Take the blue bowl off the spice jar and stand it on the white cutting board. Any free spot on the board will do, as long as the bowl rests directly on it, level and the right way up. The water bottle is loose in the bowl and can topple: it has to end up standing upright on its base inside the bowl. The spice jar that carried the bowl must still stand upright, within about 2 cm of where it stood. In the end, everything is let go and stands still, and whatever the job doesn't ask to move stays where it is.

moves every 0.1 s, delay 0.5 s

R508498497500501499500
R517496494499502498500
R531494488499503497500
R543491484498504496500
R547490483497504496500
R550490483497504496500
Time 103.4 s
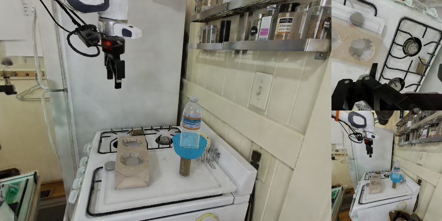C519 R453533412491598517448481583086e363460328

R552490483497504495500
R554490482497503495500
R541492487497502496500
R542492487497502496500
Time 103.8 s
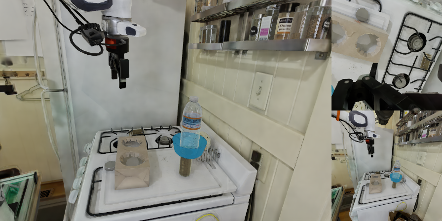C519 R459532409494598517450482585086e364460329

R544492486497502496500
R550491483497503495500
R540493485498502496500
R542494485497502496500
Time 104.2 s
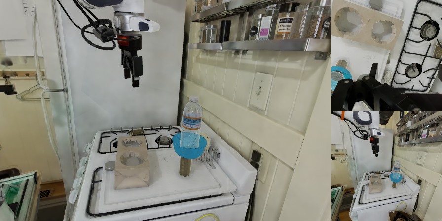C519 R472530404499599515454486588086e369459332

R544494484497502496500
R550493482497503496500
R541495486497502497500
R543496485497502496500
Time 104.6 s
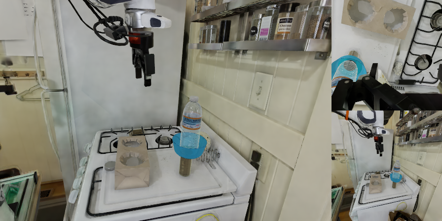C519 R483528400503599514457489590086e374458335

R545497484497502496500
R550496482497503495500
R541497485497502496500
R540498485497502496500
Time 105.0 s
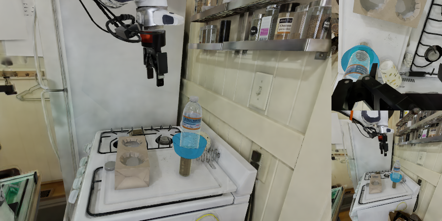C519 R494527396506599512460491591086e380458337

R538499487497501496500
R537498487497501496500
R534498487497501497500
R530498488497501497500
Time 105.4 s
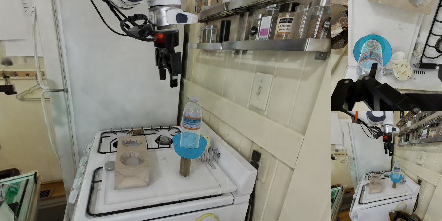C519 R504527392510599510464494593086e386458339

R523498491498500498500
R520498492
R518498492498500498500
R518498492498500498500
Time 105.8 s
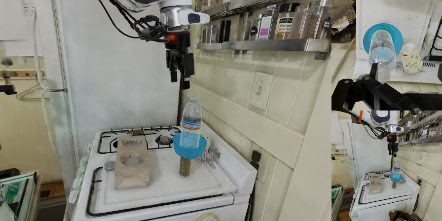C519 R513527389513599508466496594086e391459341

R518498492498500498500
R518499492498500498500
R518499492498500498500
R516499493498500498500
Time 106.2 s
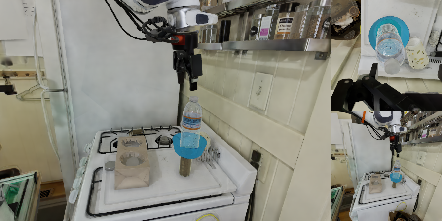C519 R518528387514599507468497595086e395460343

R513498494498499498500
R510497494
R508497495
R508496495
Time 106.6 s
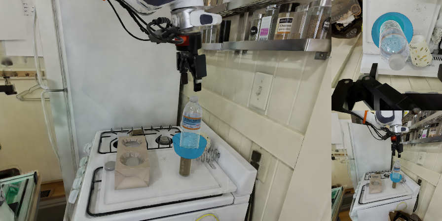C519 R521528386515599507469498595086e397460343

R507497495
R506497496
R504499497
R503500499
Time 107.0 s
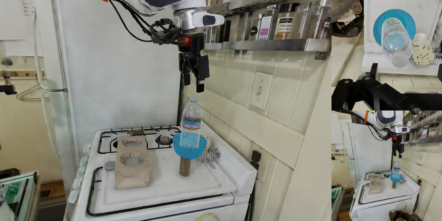C519 R523528386515599507469498595086e398460344

hold
hold
hold
hold
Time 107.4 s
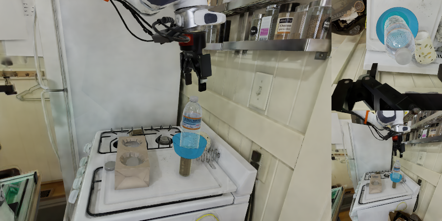C519 R524528385516599506468500595086e398461344

hold
R497506499
R496511499
R495514498
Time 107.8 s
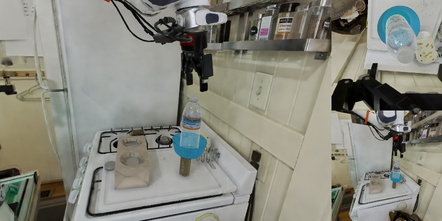C519 R525528384516599505468500595086e399461344

R495514498
R495513498
R495513499
R495513499
R495513499
R496513499
R496510499
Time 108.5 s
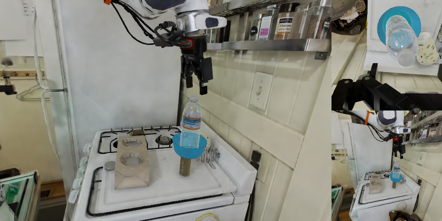C519 R525530384516599505468500595086e399461344

R496507499
R495505499500500500460
R495503499500500500460
R495503499500500500460
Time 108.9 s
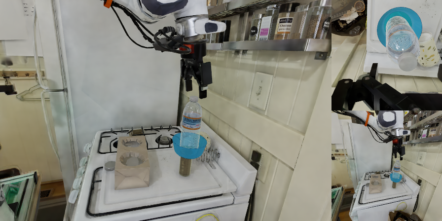C519 R525533384516599505468500595086e399461344

R496501499500500500460
R496499499500500500460
R496498499500500499460
R497498500500500499460
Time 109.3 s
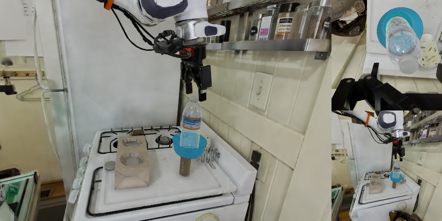C519 R525535384516599505468500595078e399461344

R498498500500501500464
R499499500500501500472
R500499500500501500472
R500499500500501500472
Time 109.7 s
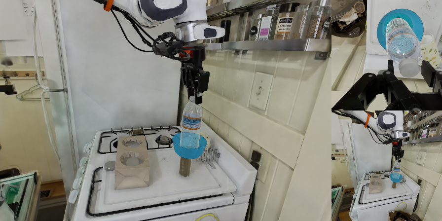C519 R525536384516599505468501595040e399461344

hold
hold
hold
hold
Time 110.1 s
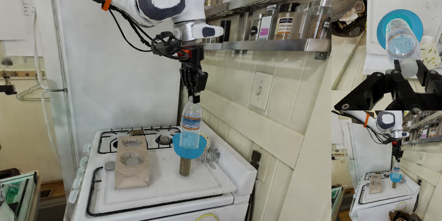C519 R524535384517598505468501595028e398460344

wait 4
R500490500
R500481500
R499461499
R498443498
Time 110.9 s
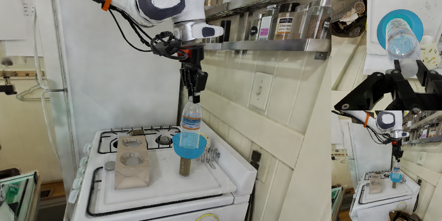C519 R524535384517598505468501595028e398460344

R488435486
R478436475
R471454466
R467471463
R466485463
R474496473500497501490
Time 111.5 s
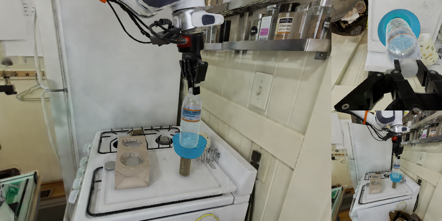C519 R523526383517598505468501595028e396460343

R477512478500497501490
R479526480500497501490
R481534481500497501490
R488541486501497500490
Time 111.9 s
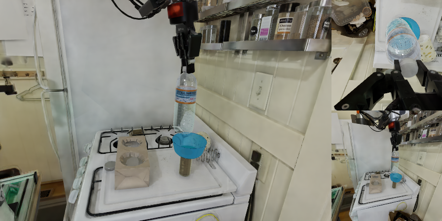C519 R515511375518598504471501596028e388459339

R494544491501496499490
R499546496501496498490
R501534498501497498490
R502534498501497498490
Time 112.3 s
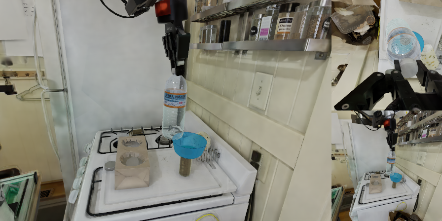C519 R508514367516599504471501596028e380458335

R503535498501497498490
R503540498501497498490
R503531497501497499490
R504531497
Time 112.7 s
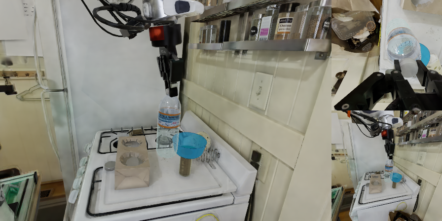C519 R505528365515599504471501596028e377458334

R507528497
R508528498
R508526498
R508522499
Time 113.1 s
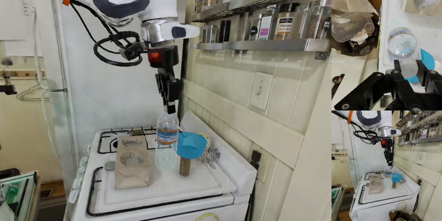C519 R504540365516599504470501595028e377458334

R508514499
R508510499
R508508499
R508508499
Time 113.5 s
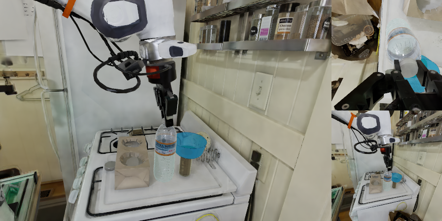C519 R503549365516599504470501595028e378458334

R508509498
R508510498
R508510498
R508508499
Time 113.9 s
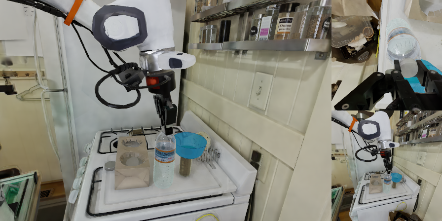C519 R503554365516599504470501595028e380458335

R508504499
R508501499
R508500499
R508499499
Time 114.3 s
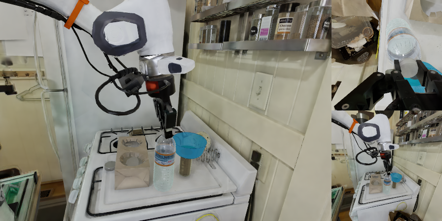C519 R503557365516599504470501595028e381458335

R508499499
R507499500
R506500501
R504499503
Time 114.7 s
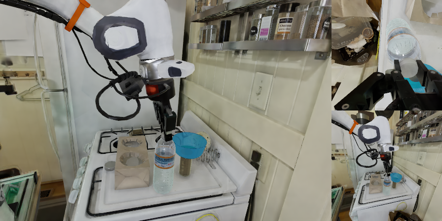C519 R503559365516599504469501595028e381458335

R503499504
R502498504
R501499503
R500499502
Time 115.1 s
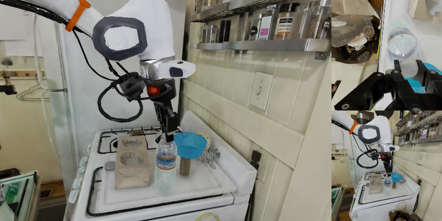C519 R504559364517599504468501595028e382458335

R499500502
R498500501
hold
hold
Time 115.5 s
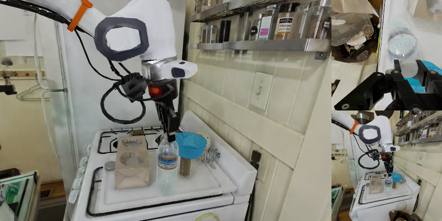C519 R506559364517598505468501595028e383458335

hold
hold
hold
hold
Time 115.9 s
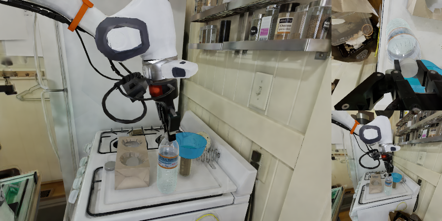C519 R506558365517598505468500595028e383458336

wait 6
R500499500500501500532
R500499500500501500532
R500499500500501500532
R499500500500501500524
R496493499500501500515
R495485499500501500506
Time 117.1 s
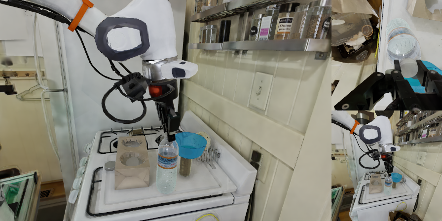C519 R505559365516599505468500595028e383458335

R496468509497501500500
R498456519495502499500
R505470530493503498500
R512490535491503497500
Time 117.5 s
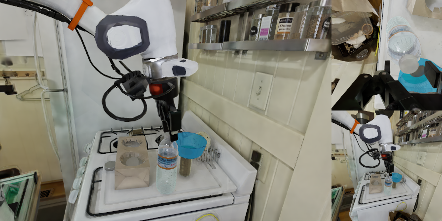C519 R506557365517598506468500595057e382458335

R517511537490503498500
R517518525491502499500
R521526524492502499500
R525529525492502498500
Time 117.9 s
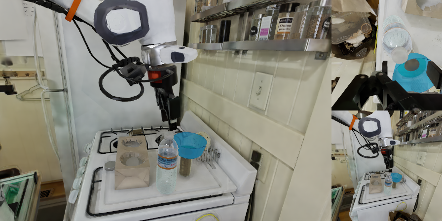C519 R505548368517598505469500595060e380458335

R527532529491502497500
R524527525493502497500
R524527526494501497500
R524525524494501497500
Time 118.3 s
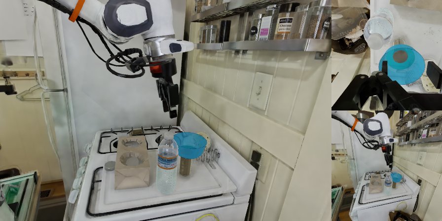C519 R506547379518598499472507596060e383458338

R523524523494501497500
R522523522495501497500
R520521520495501497500
R517516513496500497500
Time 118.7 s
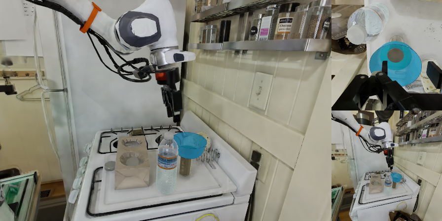C519 R510554387519598492474513596060e391459343

R515513511497500497500
R514512509498499497500
R513512509498499497500
R512512510498499498500
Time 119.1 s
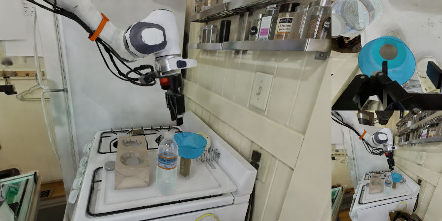C519 R513559393519597488476517596060e398461347

R512513510498499498500
R512513510498499498500
R512513509498499498500
R510511506498499498500
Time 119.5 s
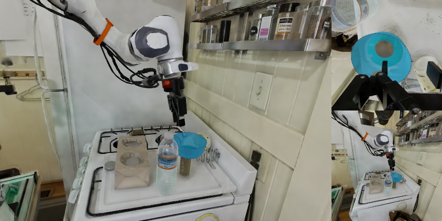C519 R515562396520597486477519596060e401462349

R509509504498499498500
R508508503498499498500
R508507503498499498500
R507507502498499498500
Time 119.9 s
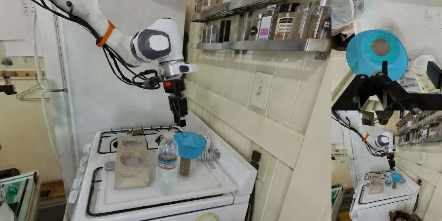C519 R516563398520597485478519596060e403463350

R506507503
R505506502
R504503501
R502500499
